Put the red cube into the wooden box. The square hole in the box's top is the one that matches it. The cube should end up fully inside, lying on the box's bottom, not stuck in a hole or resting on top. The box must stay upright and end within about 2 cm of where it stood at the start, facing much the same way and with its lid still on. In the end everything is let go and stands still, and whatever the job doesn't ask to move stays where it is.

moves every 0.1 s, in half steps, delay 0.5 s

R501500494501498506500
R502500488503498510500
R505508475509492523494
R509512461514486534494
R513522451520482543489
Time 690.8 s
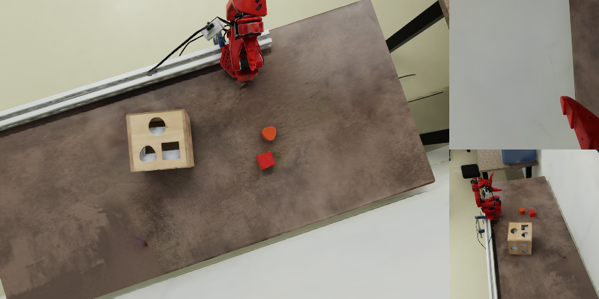C587 R520682300513527404497596526114

R513530445526476550492
R514536443528474550487
R514540443530472548491
R513546445530468546486
R513550447530466544490
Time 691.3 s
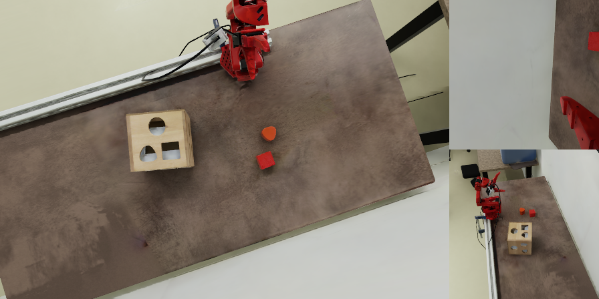C587 R521684294513538408474590534108

R511550449531466540485
R511552449531464537490
R513552451532464535486
R512548453530462530491
R510550455528460528488
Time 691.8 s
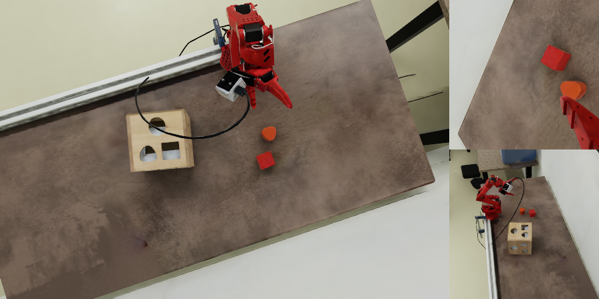C587 R525694280512566426427556538088

R510552455529462524492
R510554459531462522491
R509556461534462519494
R507556465532464516495
R506556469532464514500
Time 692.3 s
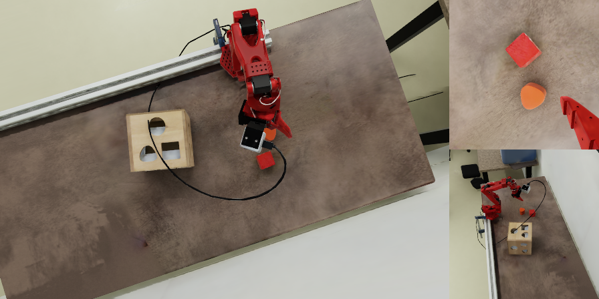C587 R528709269508589455403517518068

R506548473527470510500
R505544478523478507500
R502530488516486504500
R499520492510492503500
R499508496504496501500
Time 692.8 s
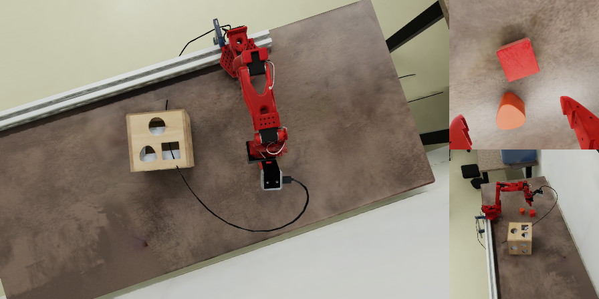C587 R531722258502598482402499482057

R498504498
hold
hold
hold
hold
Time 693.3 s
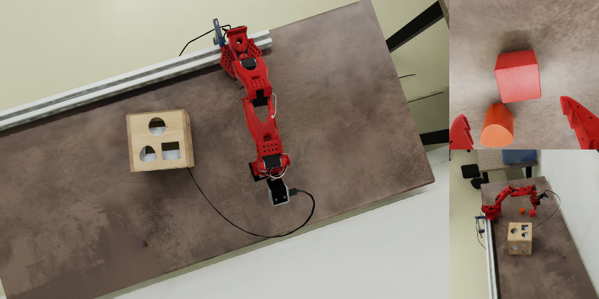C587 R532731253499600497406498466056

R500500500
R500502502
R500518512502496500500
R501532520
R502544514500496500500
R501548504
R500546502
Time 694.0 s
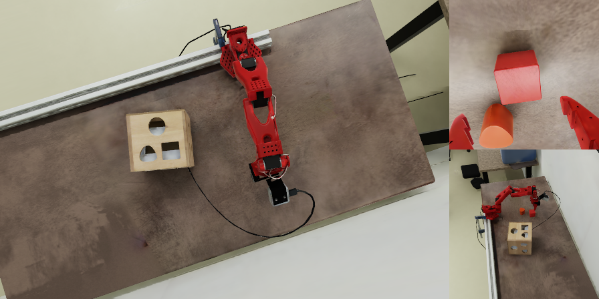C587 R532732254499600499406498466056

R499544504
R500526500500500500491
R500514502502500500491
R502506498500500500469
R502504498498500500474
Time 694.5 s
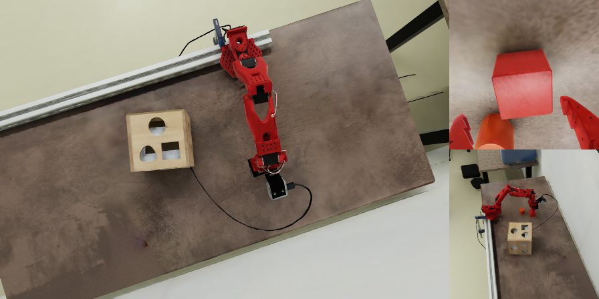C587 R532741257499600499407499463056

R500502498498500500484
R500502498498500500485
R501502496496500499485
R501502496
hold
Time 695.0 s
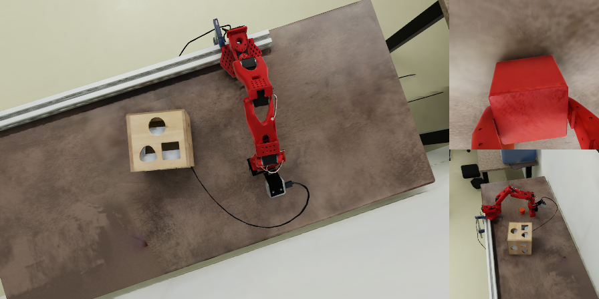C587 R532746258498600502407499463039

hold
hold
hold
R498498500502490500490
R500494502502480500490
R497494504504460501490
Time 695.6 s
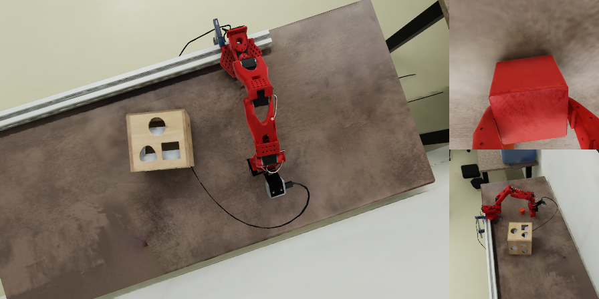C587 R532746257498600500407499463038

R498492502502444500490
R498494498502438500490
R498496500502434500490
R500500502504444501490
R500502502502452500490
R500502502502470500490
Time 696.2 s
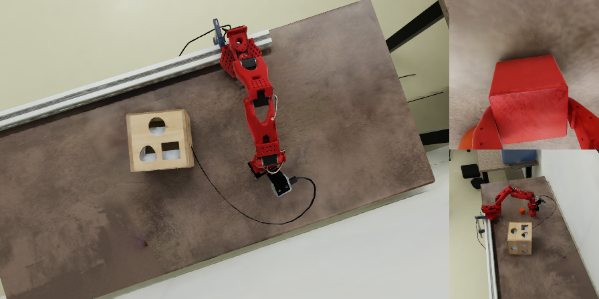C587 R532746257499600499418498442038

R497502504504490501490
R494500499498498500518
R491498495492502499518
R491498493482502496514
R491496491475502495500
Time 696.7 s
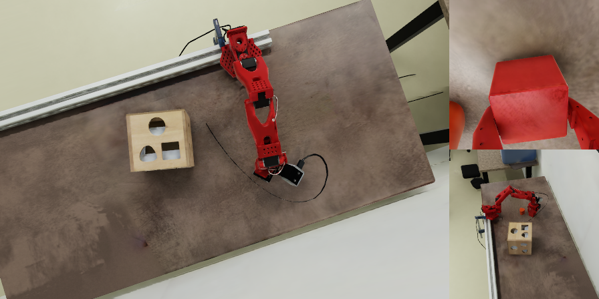C587 R532745256499600498458498409038

R493494495467502493500
R494494497463502493500
R494494499469504494500
R494494497475506495500
R494496499486504496493
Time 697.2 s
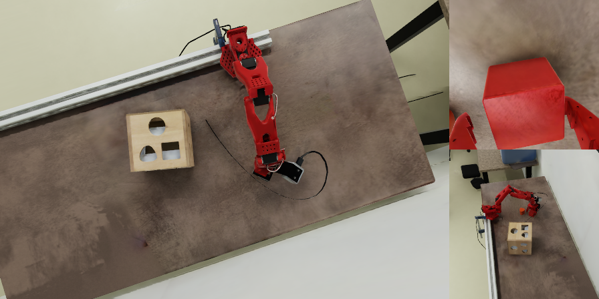C587 R532746255501599489461490409055

R494498501496504499493
R496498499498504500470
R496498499500502500473
R496498499500502500482
R496498499500504500482
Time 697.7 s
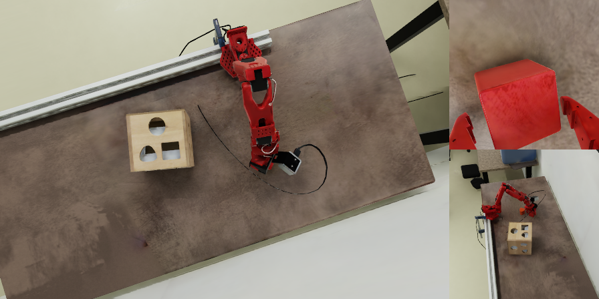C587 R531746254506592461459467415054

R498498500500502500482
hold
hold
hold
hold
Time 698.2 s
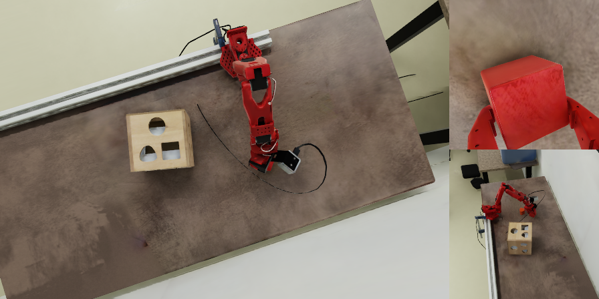C587 R531746254506592460458466416041

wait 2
R498490502
R497480504502502500490
R490452501502506500490
R482432500502510498490
R463408489496522497490
R445396487495532495490
R429402490495542495490
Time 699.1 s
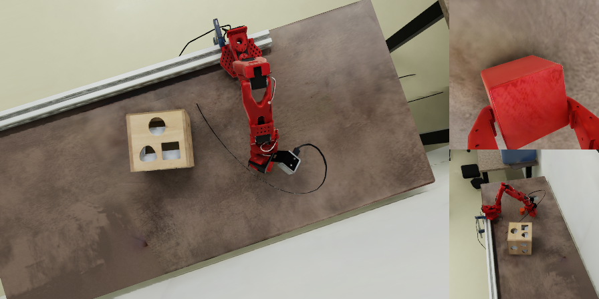C587 R530744254506591459458465416041

R420412497495546495490
R412428506497550496490
R410438512497554494490
R405450519497558494490
R401464527499558494490
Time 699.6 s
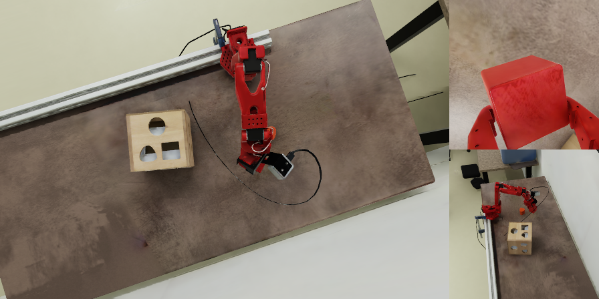C587 R521725254500592461443469424041

R406480536499554496490
R412490539497552496490
R429498531498542498490
R444502523496532499490
R470504512498518500490
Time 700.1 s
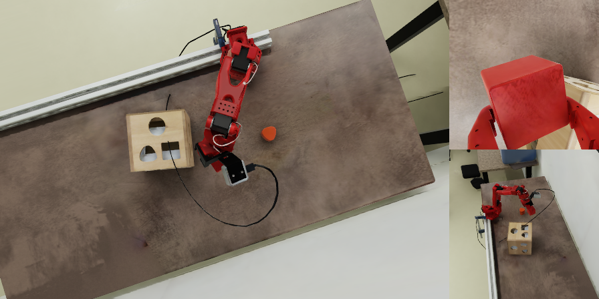C587 R497708256486591462413470461041

R485502506500508500490
R494502499
R496502497
hold
hold
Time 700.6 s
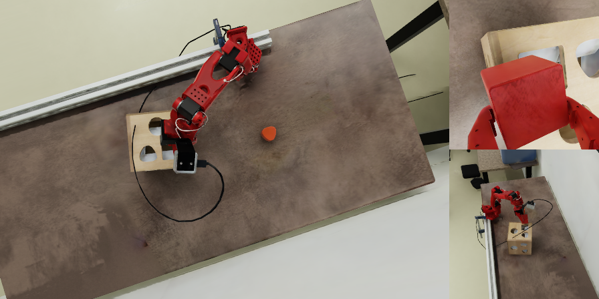C587 R479706264475591468404472496041

hold
hold
hold
hold
hold
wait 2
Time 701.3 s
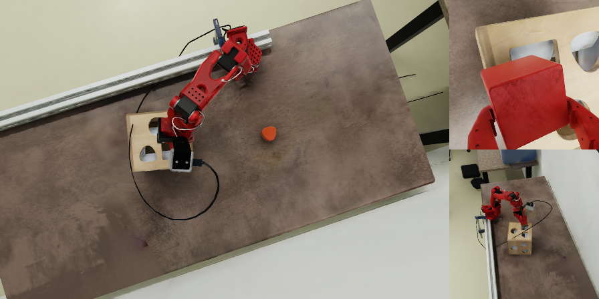C587 R478707265475592469404473498041

hold
R496500499500502498490
R494500499
R484504498502504498490
R475506495504506497490
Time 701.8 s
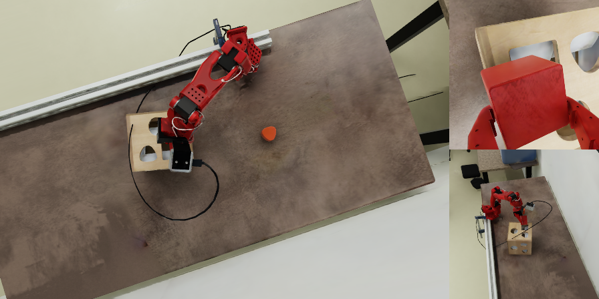C587 R478707265474591469404472498041

R476514495504506497490
R484522498502504498490
R492514501
R499508504
hold
hold
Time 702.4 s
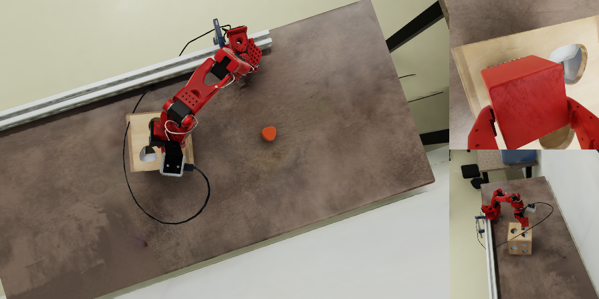C587 R473706262472590467404471502041

hold
hold
R499504504
R499508506
R499512506500502500490
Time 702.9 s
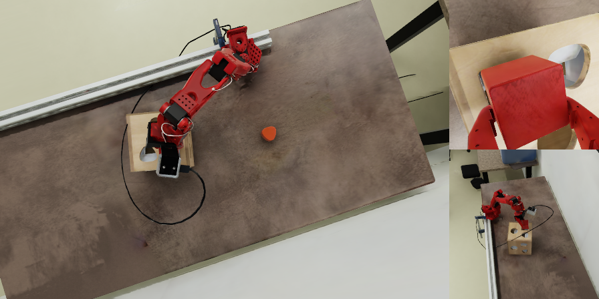C587 R472709262472591469404471503041

R499512506
R499508506
R500508502
R500510502
R500508502
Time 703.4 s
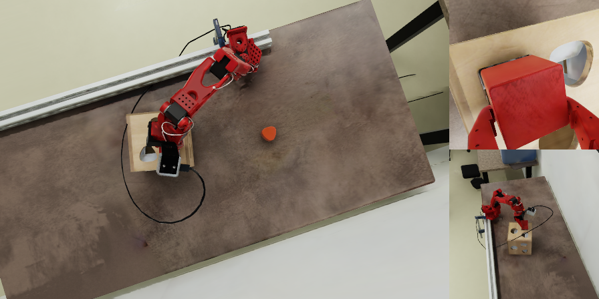C587 R472710263472591469404471504041

R502506502
R502506502
R502506502
R502506502
R502506502
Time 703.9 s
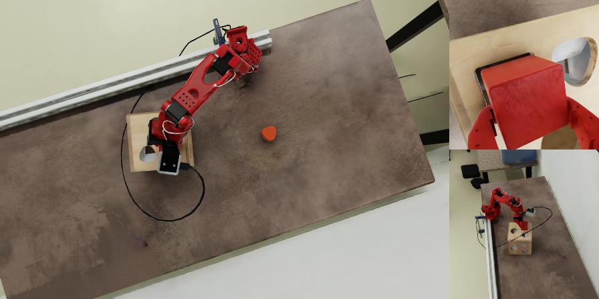C587 R472712263471590468405471505041

R500506502
R500504502
hold
R506500501
R512498500503498496490
R508504499
R503504496500498500490
R502502498
hold
R504504499
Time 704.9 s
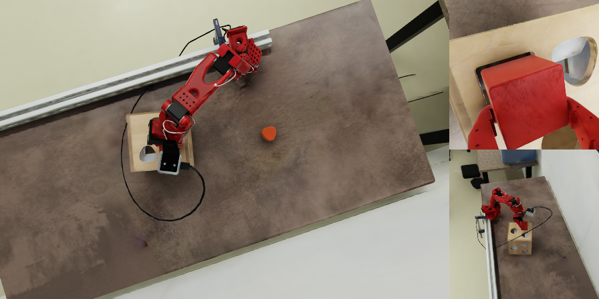C587 R472712263471590468405470505041

R504504499
R504504501
hold
R506500499
R508496499503498496490
R504498497
